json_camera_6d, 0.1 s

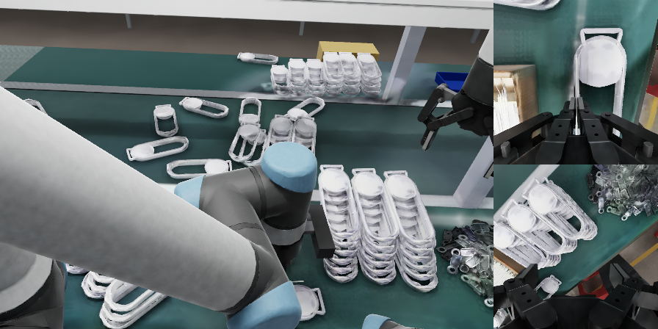R 325 -10 535, -5 77 64, 72 47 -51, 85. L 50 217 654, -3 76 65, 6 65 -76, 2. Camera 632, 3 -76 -65
{"right": {"position": [0.325, -0.010, 0.535], "rotation": [0.688, -0.433, 0.583, 0.724, 0.468, -0.507], "gripper": 0.085}, "left": {"position": [0.050, 0.217, 0.654], "rotation": [0.997, -0.018, 0.069, 0.064, 0.651, -0.757], "gripper": 0.002}}

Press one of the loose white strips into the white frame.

{"right": {"position": [0.324, -0.010, 0.535], "rotation": [0.688, -0.433, 0.583, 0.724, 0.468, -0.507], "gripper": 0.085}, "left": {"position": [0.049, 0.221, 0.657], "rotation": [0.997, -0.017, 0.070, 0.064, 0.650, -0.757], "gripper": 0.002}}
